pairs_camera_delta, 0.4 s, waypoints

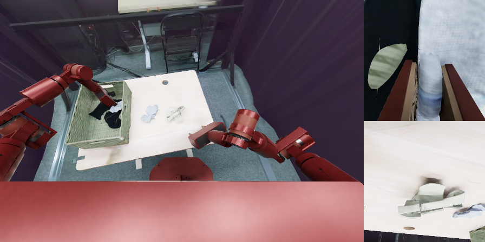R 77 54 618, -27 -2 96, -85 47 -23, 69. L -437 -111 804, 18 40 90, 66 62 -41, 10. Base. Head 0 64. Camera 702, 0 -44 -90

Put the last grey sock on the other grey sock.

R: position x=+0 y=+0 z=+0 rotation rx=+0.0 ry=+0.0 rz=+0.1 grip=-1 | L: position x=-1 y=+1 z=-6 rotation rx=-0.5 ry=-0.3 rz=+0.4 grip=-10 | base forward=+0 left=+0 turn_left=+0.2
